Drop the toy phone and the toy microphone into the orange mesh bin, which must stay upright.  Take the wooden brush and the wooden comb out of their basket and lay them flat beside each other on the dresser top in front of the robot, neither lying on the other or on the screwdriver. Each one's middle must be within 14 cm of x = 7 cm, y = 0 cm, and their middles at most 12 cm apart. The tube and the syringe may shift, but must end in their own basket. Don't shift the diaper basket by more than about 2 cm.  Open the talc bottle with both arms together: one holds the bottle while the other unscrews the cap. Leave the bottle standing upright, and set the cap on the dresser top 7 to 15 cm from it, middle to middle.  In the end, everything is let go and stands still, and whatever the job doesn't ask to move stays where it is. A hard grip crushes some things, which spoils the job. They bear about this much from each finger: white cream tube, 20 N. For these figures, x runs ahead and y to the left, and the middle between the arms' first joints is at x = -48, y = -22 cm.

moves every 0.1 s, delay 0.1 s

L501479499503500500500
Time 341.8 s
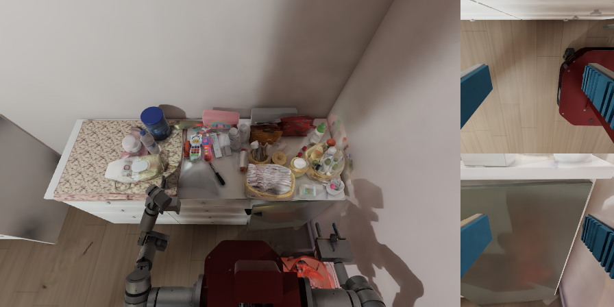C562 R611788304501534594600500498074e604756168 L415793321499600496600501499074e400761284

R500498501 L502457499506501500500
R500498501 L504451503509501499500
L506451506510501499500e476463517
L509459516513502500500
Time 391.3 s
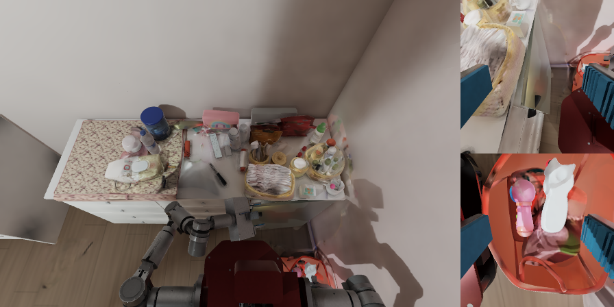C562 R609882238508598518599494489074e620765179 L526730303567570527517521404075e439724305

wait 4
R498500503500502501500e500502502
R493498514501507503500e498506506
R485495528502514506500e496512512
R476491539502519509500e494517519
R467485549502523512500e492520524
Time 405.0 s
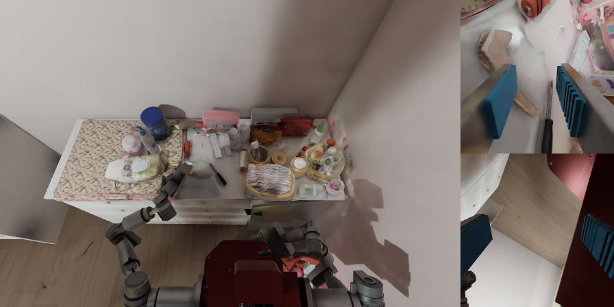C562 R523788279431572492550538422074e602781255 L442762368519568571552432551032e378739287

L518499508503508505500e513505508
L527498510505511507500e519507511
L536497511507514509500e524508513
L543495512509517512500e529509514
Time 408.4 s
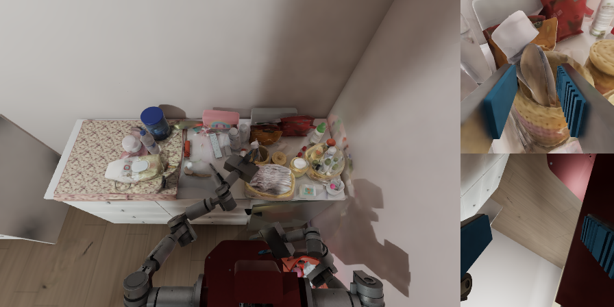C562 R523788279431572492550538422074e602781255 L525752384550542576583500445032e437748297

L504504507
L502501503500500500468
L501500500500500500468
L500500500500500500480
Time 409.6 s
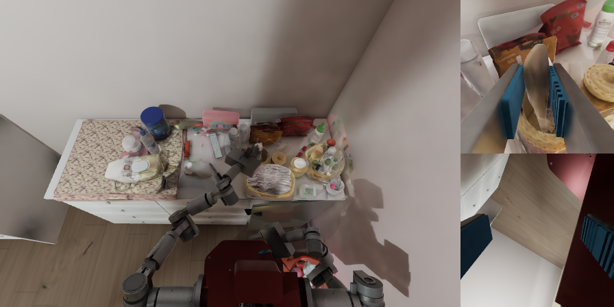C562 R523788279431572492550538422074e602781255 L526739386550543576584500445019e439739301

L490459495496496492490
L487470495494494488490
L485480494493492486490e491495503
L484484493493492487490e489496504
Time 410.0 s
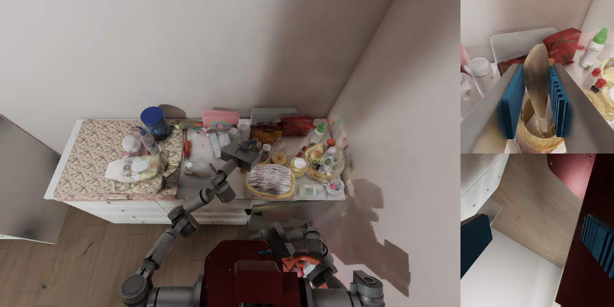C562 R523788279431572492550538422074e602781255 L522723384550541576586484452019e440733303

L484484494493492488490
L485484493493492486490
L484484493493493486490
L484484494493492486490e490495503
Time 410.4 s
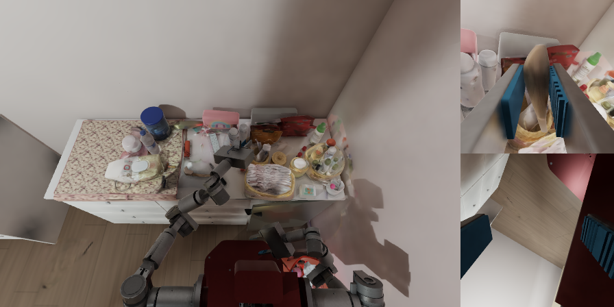C562 R523788279431572492550538422074e602781255 L514716381549540578586462465019e437732303

L484485494493492486490e489493504
L484484494494493487490
L484484493493492487490
L491491496496495493490
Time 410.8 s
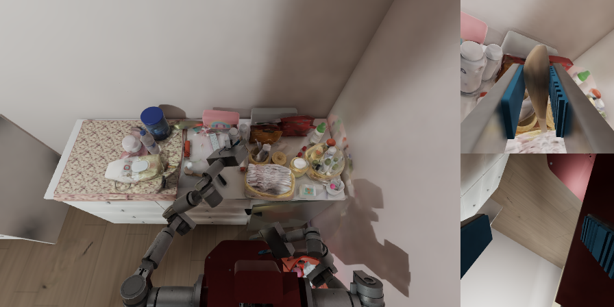C562 R523788279431572492550538422074e602781255 L508710378548539579579441481019e435731304

L499498499e495497502
Le494497502
hold
hold
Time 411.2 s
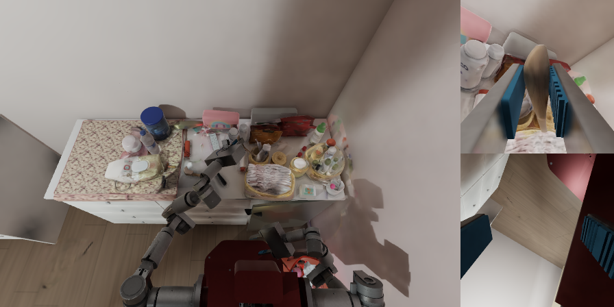C562 R523788279431572492550538422074e602781255 L506708377547538580577438484019e434731304

hold
L497504501499500499490e496502500
L487514504495497496490e488507500
L474526507491494492490e479513498
L463539507488492490490e469520496
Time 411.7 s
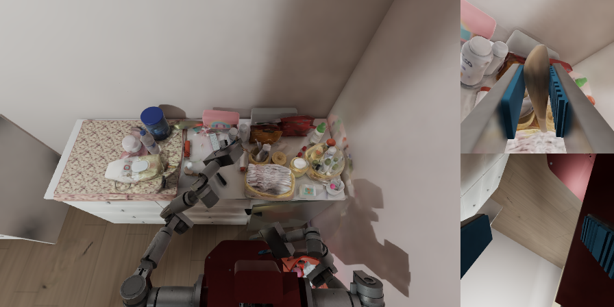C562 R523788279431572492550538422074e602781255 L502712379546540579574434490019e430733304

L454549505484489488490e461523492
L448555501482487486490e456524488
L443559496482485486490e451526483
L441560489481484486490e448523478
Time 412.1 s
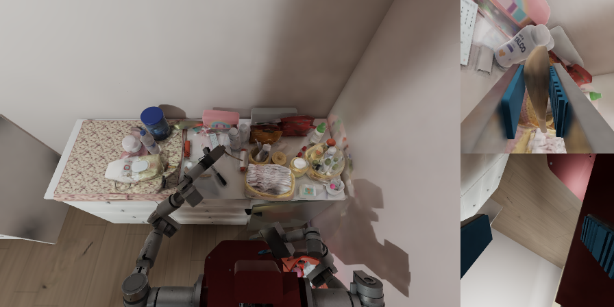C562 R523788279431572492550538422074e602781255 L482734380542550576559422520019e413742300

L441559483481484487490e448519474
L443556477482484488490e449515471
L447550474483484489490e453509470
L454544471484485491490e459504472
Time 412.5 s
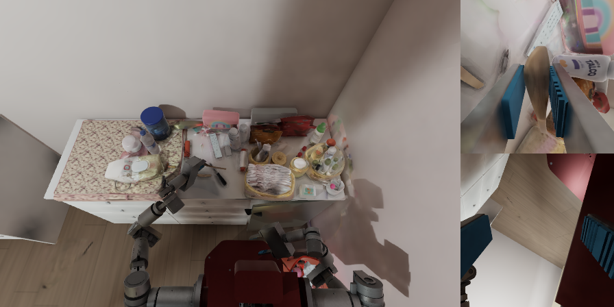C562 R523788279431572492550538422074e602781255 L457758372535563569533423554019e392750290

L462535471486487493490e466500475
L469528474489490495490e472497478
L478520481492492497490e480497484
L488511489495495498490e489497492
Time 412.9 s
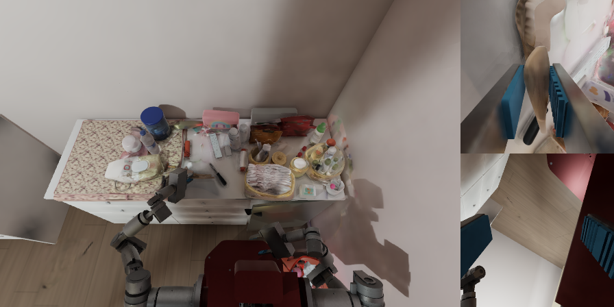C562 R523788279431572492550538422074e602781255 L442772361530573562514433573019e378750280

L495504496e496499497
hold
hold
hold
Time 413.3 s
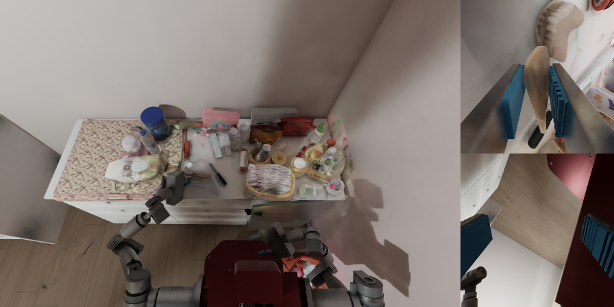C562 R523788279431572492550538422074e602781255 L440774359529574560511435575019e376750278

hold
L500506500
L501512499
L500509499
L500508500
L500512500
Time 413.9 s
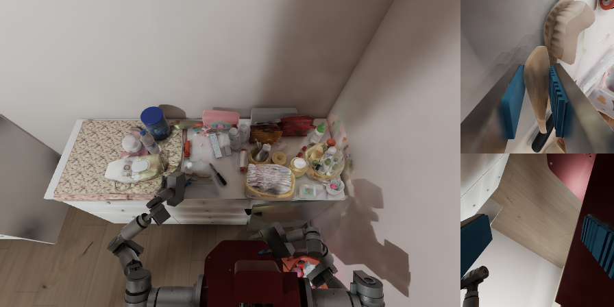C562 R523788279431572492550538422074e602781255 L440777359529574561511435575019e376752276

L500509500
L500502501500501501515
L500498503500501500515e497493503
L501498503500500500507
